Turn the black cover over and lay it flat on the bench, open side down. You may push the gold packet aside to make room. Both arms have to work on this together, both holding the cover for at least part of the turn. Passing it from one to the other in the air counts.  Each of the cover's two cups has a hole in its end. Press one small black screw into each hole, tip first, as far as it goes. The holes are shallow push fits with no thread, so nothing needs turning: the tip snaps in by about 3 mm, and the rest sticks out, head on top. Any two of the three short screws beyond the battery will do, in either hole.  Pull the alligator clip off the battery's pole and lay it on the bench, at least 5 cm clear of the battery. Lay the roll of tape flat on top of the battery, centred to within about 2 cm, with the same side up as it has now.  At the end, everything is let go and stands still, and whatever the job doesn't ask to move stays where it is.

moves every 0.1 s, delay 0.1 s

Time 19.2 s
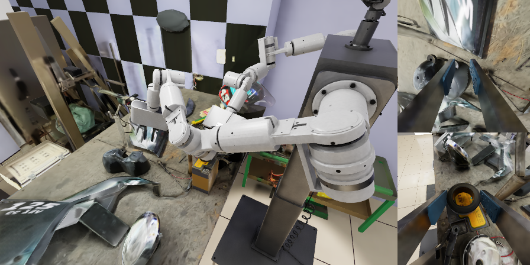C538 R501639386449563442424499565054e580585490 L441651426478597513595525480024e486586355

R500503499499500500512 L542517513492536490500e512501521
R500500499500500500509 L543518511492536489500
L544517511492537490500
R504494505 L543517508493537490500
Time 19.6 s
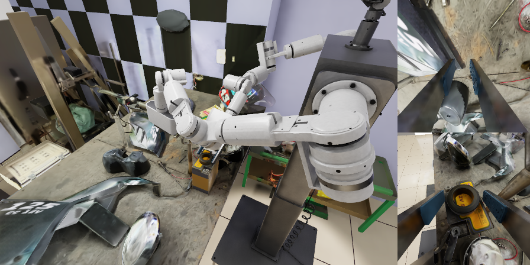C538 R502640385449563441424500565066e581588491 L459659431498600508570507429024e492584365

R508489509 L544517505493536489500
R519485519501504499494e501493524 L537516492496532489500
R530482526502509498494e501488530 L531514482499529489500
R534499522505517496500 L522515470501526489500
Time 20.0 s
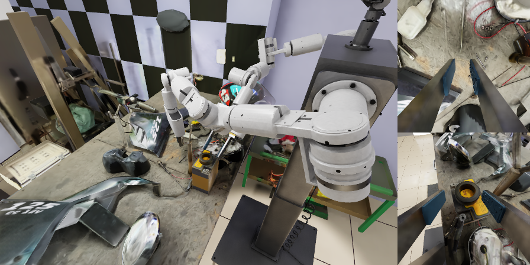C538 R511634391447564445429502570061e581585494 L474665428515599498525494403024e497582371

R536517515507524494500 L520515467502523489500
R529516506505518496500 L513513472501517492500
R517510503503510499500e500511482 L509508482501511494500
R507505502502505499500e501510490 L504503491500505497500
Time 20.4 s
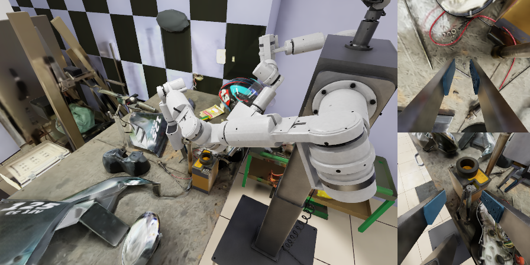C538 R522640396439571465450500586060e580583492 L481670418527596494498495400024e493590364

R503501500 L501501498
hold
hold
hold
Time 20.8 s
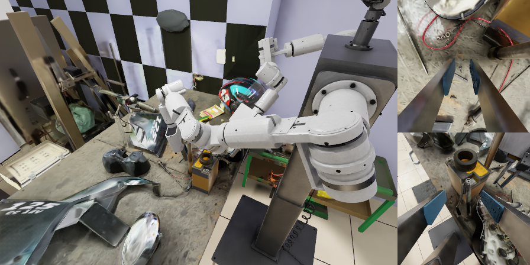C538 R523641396440572466451500587060e581586490 L481671416528596494497494400024e493591363

hold
R497507499 L500504501500499500494
R494514497 L500509503500498500494
R492519497 L500511503
R492521496 L500511502
R493520496e507524494 L500509501
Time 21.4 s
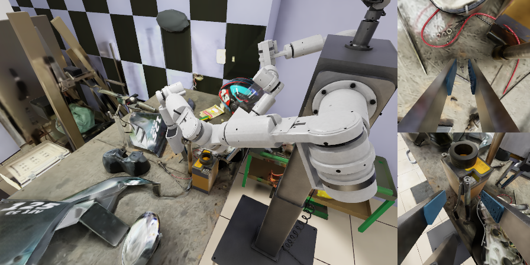C538 R519648395439572467451499587060e582590489 L481674418528596494499494400018e494591365

R494518497 L500508501
R497510498499500500460 L500505500500499500487
R499503499500500500460 L500501500500499500487
R500500500500500500460
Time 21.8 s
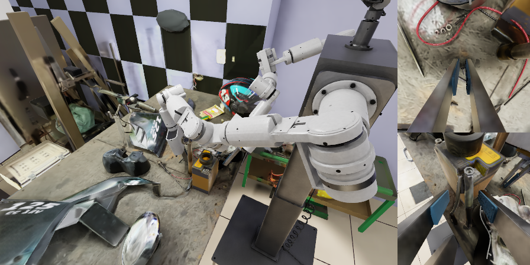C538 R518652394439572466451500587036e584596488 L481676418528596494499494400006e494591365

R500500500500500500463
R500500500500500500471
R500500500500500500471
R500500500500500500471 L500500500500500500506
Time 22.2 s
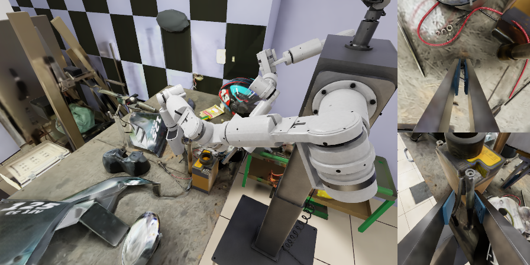C538 R518652394439572466451500587029e584597487 L481676418528596494499494400006e494590365

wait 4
R500495500 L500492499
R500491500 L500485500
R500490500 L494481510500495503500
R500488500 L488479521500490507500
R500480500e499498498 L479477533500483511500
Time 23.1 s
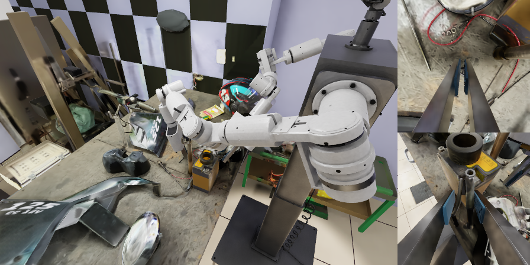C538 R518648394439572466451500587029e583595488 L479669422524597496508494400006e495586367

R500472501e498494498 L472477542500477514500
R508477521502502496490 L462475528504473514500
R517484541504503492490 L455472510509470513500
R521495555505504490490 L448479487510469512500
